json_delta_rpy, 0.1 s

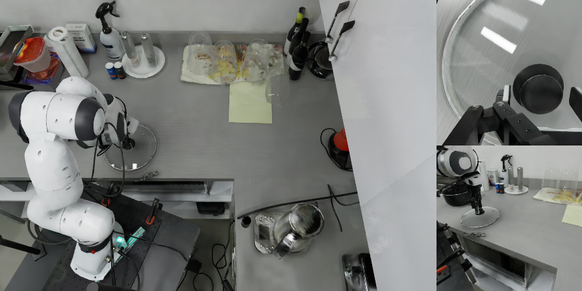R 406 131 55, 0 0 -100, 66 75 0, 66. Camera -71 -490 1360, 42 16 -89, 36 -93 0

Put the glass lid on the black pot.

{"arm": {"grip": 0.71}}
